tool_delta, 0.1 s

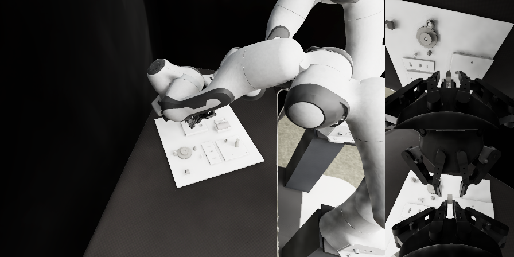R 18 775 734, -51 82 -27, -47 0 88, 11. L -17 773 716, 30 94 16, -47 1 88, 44. Camera 890, 0 75 66, 100 0 0

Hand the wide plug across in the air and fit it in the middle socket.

R500501500500500500489 L501500500500500500499
